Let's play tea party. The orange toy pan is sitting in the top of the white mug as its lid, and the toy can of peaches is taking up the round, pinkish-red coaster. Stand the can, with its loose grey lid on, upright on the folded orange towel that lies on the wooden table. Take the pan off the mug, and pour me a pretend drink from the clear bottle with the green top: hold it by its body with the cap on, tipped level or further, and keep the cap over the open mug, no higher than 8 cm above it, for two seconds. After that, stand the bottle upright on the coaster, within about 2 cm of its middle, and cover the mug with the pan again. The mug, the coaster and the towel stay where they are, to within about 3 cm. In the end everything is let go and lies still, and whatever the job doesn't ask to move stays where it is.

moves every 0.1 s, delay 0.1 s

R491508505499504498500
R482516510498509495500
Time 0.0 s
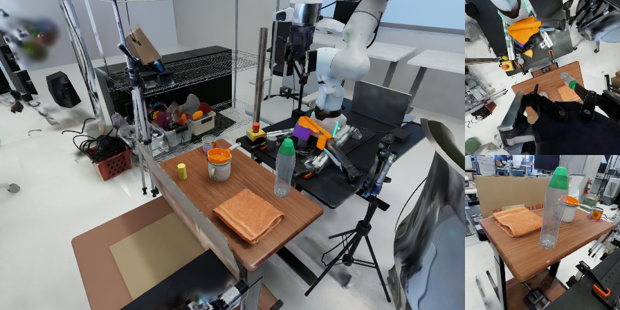C535 R551569452503600499531498405088e637495536

R472524515497514493500
R465529516496517491500
R466529514495517491500
R466529512495518491500
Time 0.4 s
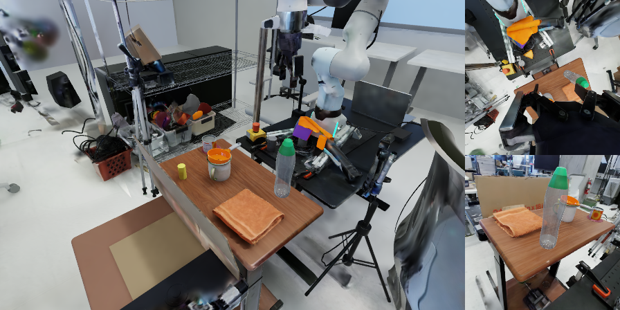C535 R544575458508600496520495402088e634494534

R466529512495518491500
R468526511496517492500
R466527512496518492500
R465527512496518492500
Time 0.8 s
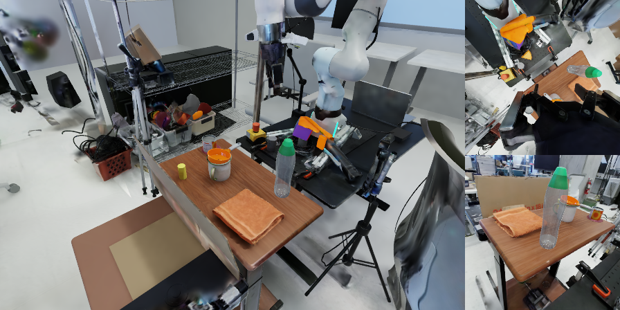C535 R535583463515598491503490401088e626491530

R466525511496518492500
R464525511495518491500
R462525511495518491500
R462523510496517491500
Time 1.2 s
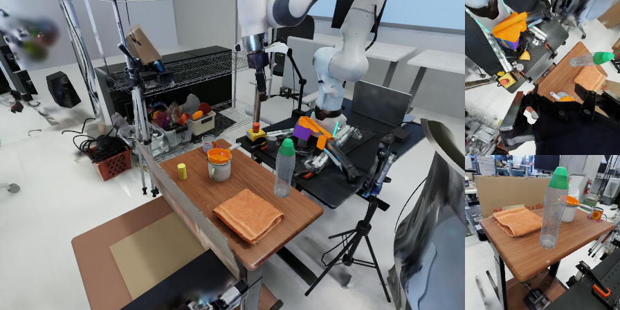C535 R527592468521596484486486402088e618490526

R461525511496518491500
R459526511496518491500
R461524511496517492500
R460525512496518491500
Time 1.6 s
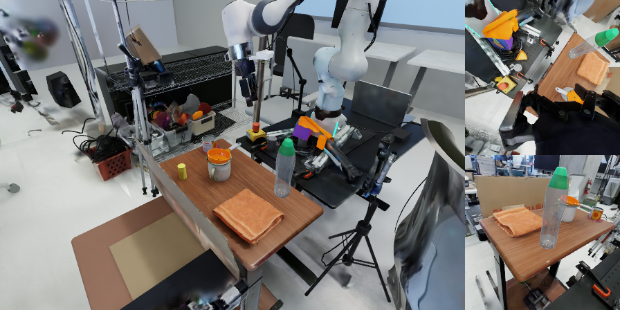C535 R518600473526594476469484406088e607490522

R458526512496518491500
R460525511497517492500
R458526512497517492500
R457527513496518491500
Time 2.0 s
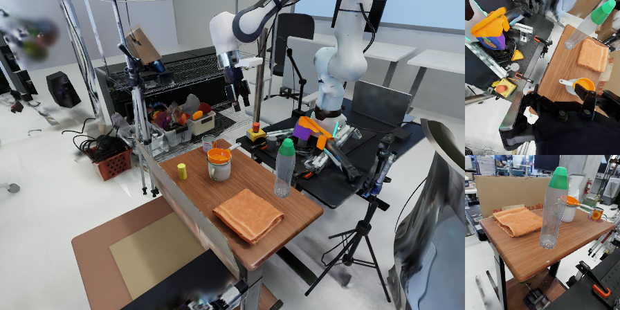C535 R509608477529590468453484413088e595491519

R459525512496517491500
R458527514496518491500
R458527514496518490500
R461525513496516490500
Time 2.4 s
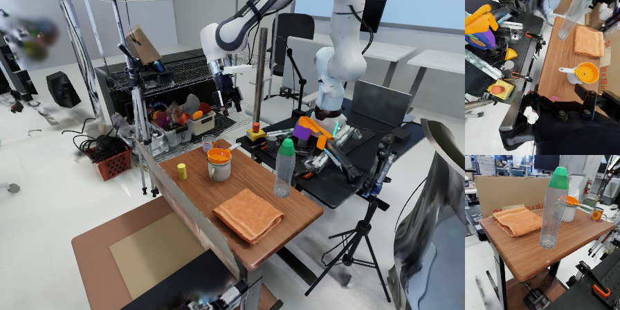C535 R499616482529587460439485423088e583495517

R461525513496516490500
R460525514496517490500
R461523513496516490500
R460524514496517489500
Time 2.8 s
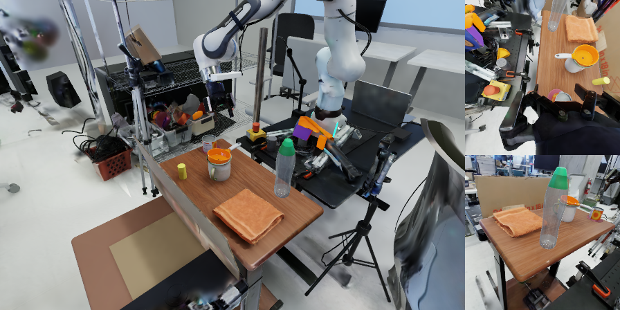C535 R489624487529583453426488434088e571501516

R459525514495517489500
R461524513495517490500
R463523512496515490500
R467520511496513491500
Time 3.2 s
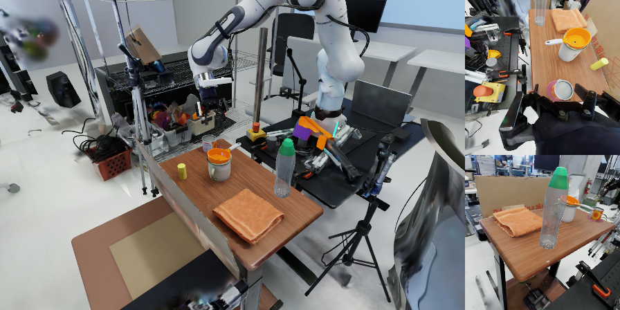C535 R480632492527579445416492447088e560508516

R470515508497511492500
R474511506497510494500
R478508505497509495500
R482505503497507495500
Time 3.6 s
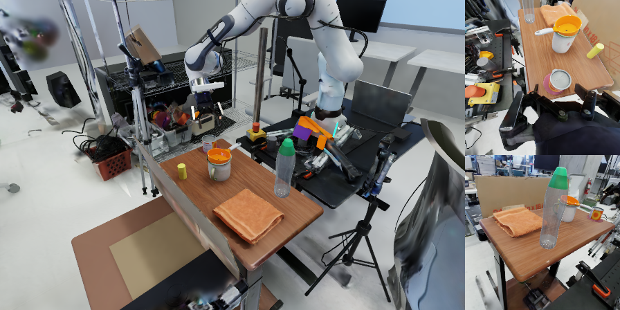C535 R474638495526577441410496456088e553515518

R485503502497506496500
R485502502498505496500
R486502502498505496500
R486502502498505496500
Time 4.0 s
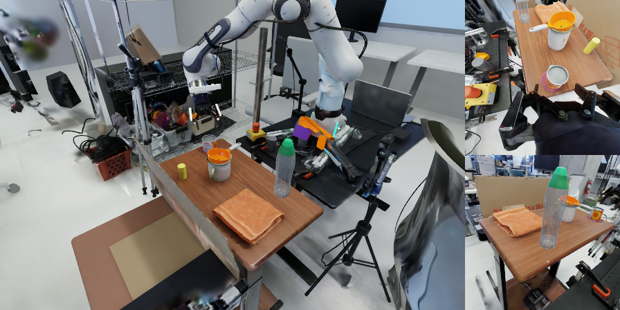C535 R471640496525575439408498460088e550518518

R487502502497505496500
R489500501497504497500
R491499501498503497500
R493497500498503498500
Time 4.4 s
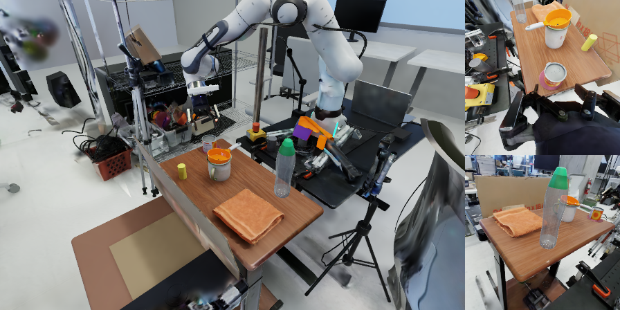C535 R469642497524574438407499463088e548520519

R494496498498502498500
R494496498498502498500
R495496498498502498500
R495497499
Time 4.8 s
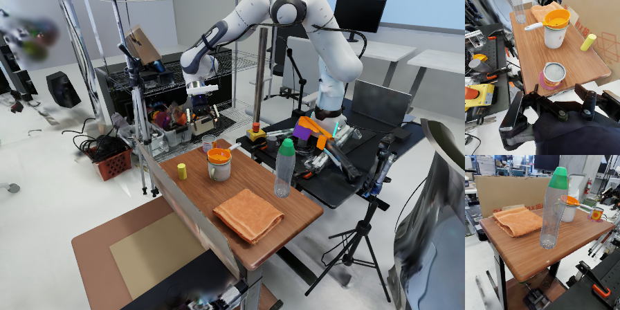C535 R468641497524574437407500463088e548521519

R497499500
hold
hold
hold
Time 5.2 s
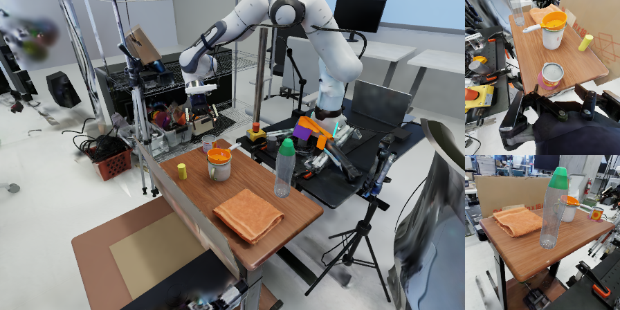C535 R467641497524573436406500465088e547521520

hold
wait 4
R505509491
R510518481
R513528474
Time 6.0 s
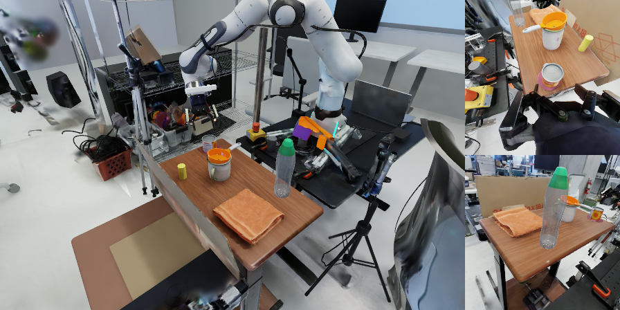C535 R467641496525572436407500465088e547522519

R514535472
R514535475
R512532479502500502500
R510525485502499503500
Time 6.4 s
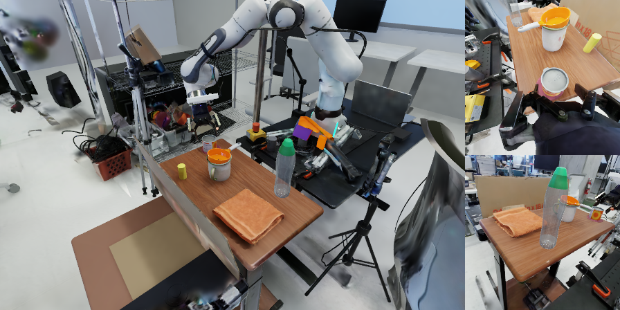C535 R471649487526571435406502465088e545524517

R508520489502499503500
R506514494502499503500
R505511496502499503500
R504508499502499503460
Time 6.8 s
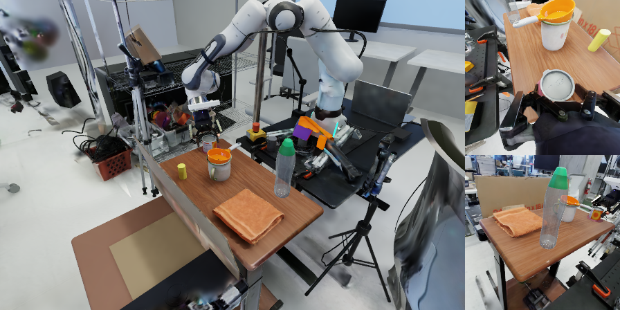C535 R472654483526571435406503466088e544526516

R504506500502499503460
R504506501502499503460
R504506501502499503460
R504506501502499503460
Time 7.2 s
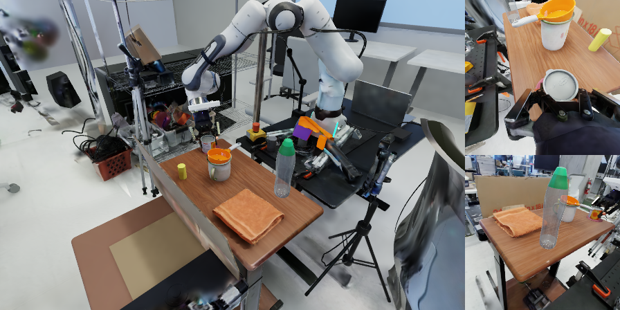C535 R472654483526571435406503466065e544526516

R504506501502499503460
R504506501502499503460
R504506501502499503490
R504506501502499503490
R504506501502499503490
R504506501502499503490
R504490502502499503490
R503474503502499503490
R505452497502499503490
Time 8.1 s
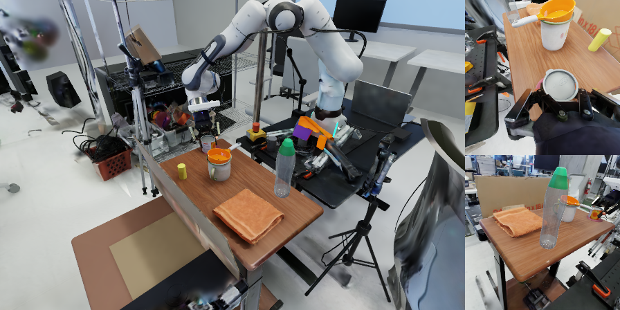C535 R472654483525571435406502466065e545525516

R509433492502500503490
R520431475502501501490
R530436461503502501490
R539446449504502500490
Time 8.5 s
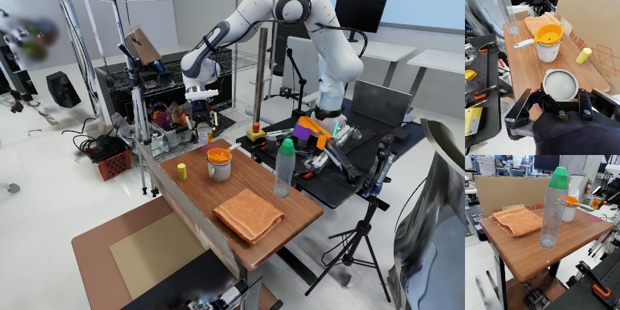C535 R470638478522571433405499468065e551518515

R542454442504503500490
R538465447504504501490
R533472454503505501490
R530477461502505501490
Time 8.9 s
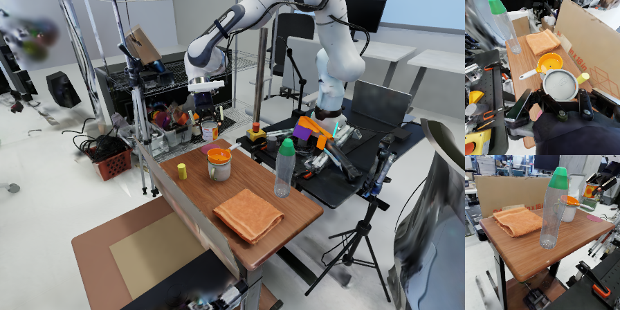C535 R478624460522572434405501469065e561508511

R523484476502504501490
R522488475502504502490
R522489472502505502490
R524489465502505502490
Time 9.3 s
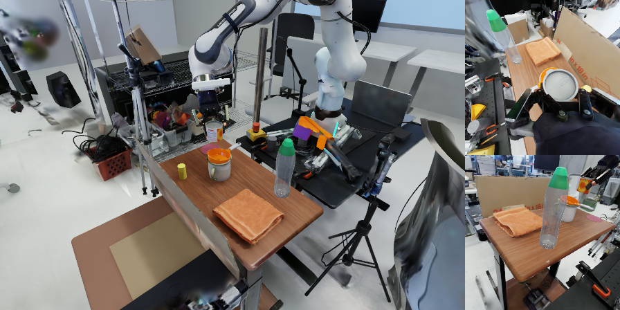C535 R483619450521572433404501472065e568504509

R522491471502504502490
R523495470502504502490
R524498469502504502490
R525501465502505502490
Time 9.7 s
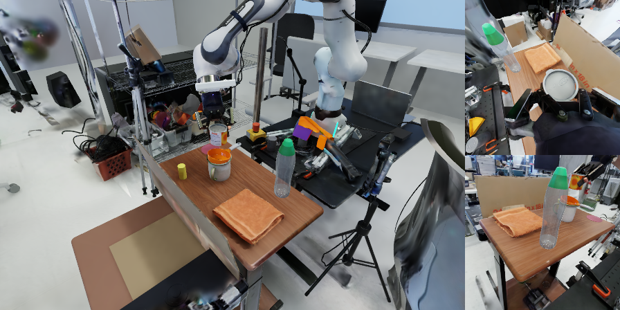C535 R487616439519572433403501475065e571502507

R522502473502504502490
R523505472502504502490
R523508471502504502490
R524511468502505502490
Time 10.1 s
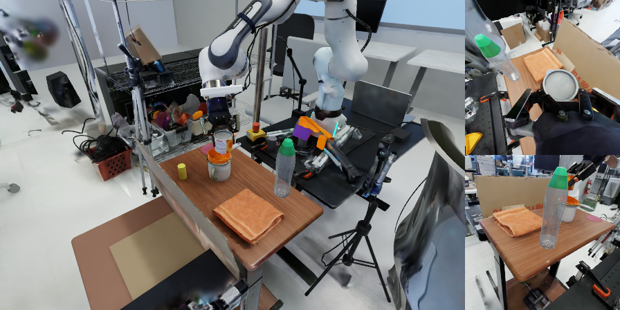C535 R492617427517572432403502477065e574501504

R521510475502504502490
R520513474502503502490
R519517473502504502490
R519521469502504502490
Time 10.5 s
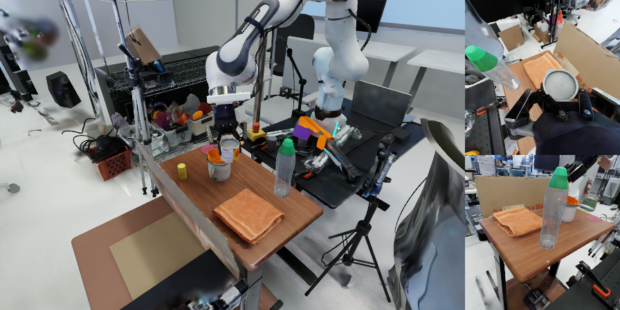C535 R498619417515572432402501480065e575501501

R516520475503503502490
R516523474503503501490
R515525473503504502490
R515527468502504502490
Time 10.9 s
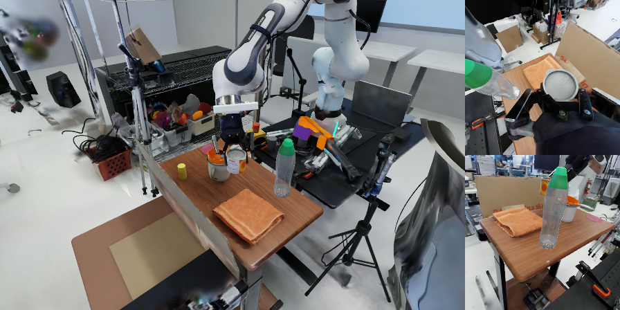C535 R503623408513572431401502483065e574503497

R511523474502503502490
R511525472502503502490
R509526471502503503490
R510529467502503503490
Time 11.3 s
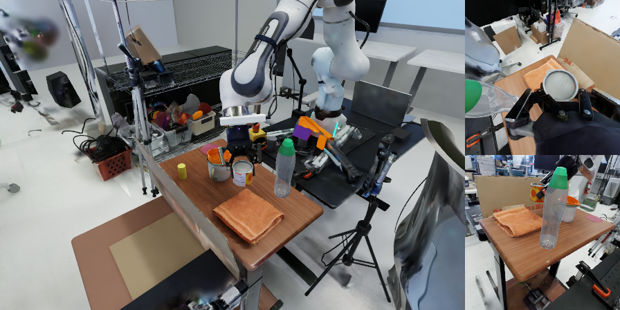C535 R508629399512572431401503486065e573505493

R508525473502502504490
R507530477502501504490
R504531482502501504490
R502532485502501504490
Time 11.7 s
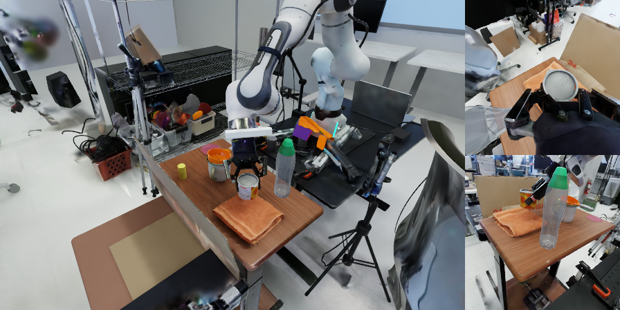C535 R512635390510572431401504489065e571509487

R500527489502500505490
R499526493502500505490
R498523496502499505490
R498521499502499505490
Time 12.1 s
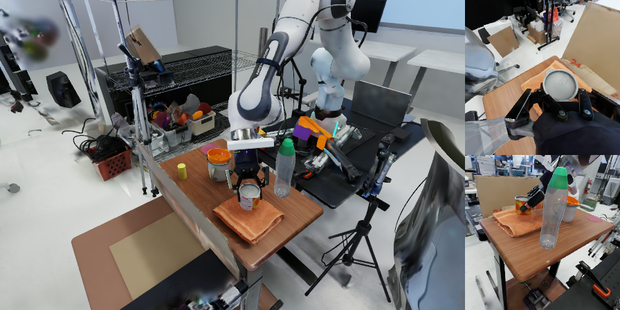C535 R513641386509572431401504491065e568513484

R498519500502499505490
R498514501502499505490
R498510502502499505490
R498507502502499505490
